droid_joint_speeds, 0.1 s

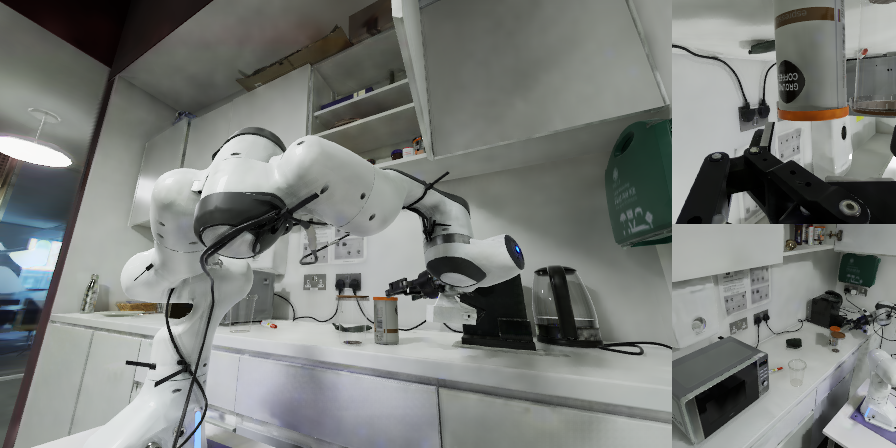R joints 53 -67 -98 -107 9 101 -98, 409 -341 538, 52 82 -24, -83 55 8, 88. Camera -365 -583 530, 83 49 26, 50 -86 2

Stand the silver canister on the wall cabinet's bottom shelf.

[0.14, -0.14, -0.06, 0.18, -0.03, -0.12, -0.10, 0.00]
